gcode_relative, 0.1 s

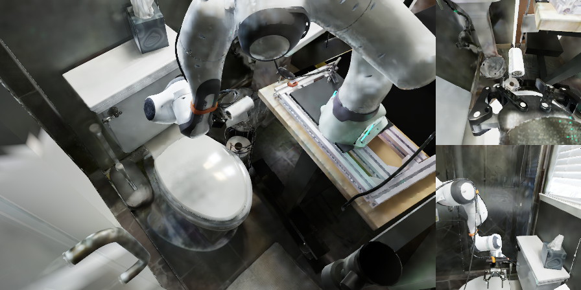R 261 -329 290, -76 -10 -64, -13 99 0, 86. Camera 601 274 1161, -26 -46 -85, -87 48 0

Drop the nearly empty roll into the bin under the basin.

G91 G1 X-1.0 Y-0.2 Z-0.6 A0.0 B0.0 C0.0 S90.5
